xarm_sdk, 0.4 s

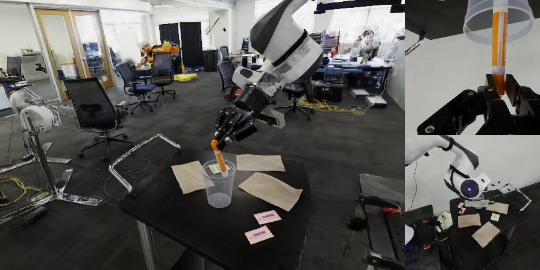R 576 44 187, 40 70 -60, -87 50 0, 16. Camera 370 534 456, 41 -81 -42, -90 -43 -5
arm.set_servo_cartesian([576.0, 44.5, 186.9, 179.5, 53.5, -120.4])
arm.set_gripper_position(165)

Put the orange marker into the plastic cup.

arm.set_servo_cartesian([579.2, 47.7, 141.1, 180.1, 55.1, -118.9])
arm.set_gripper_position(0)
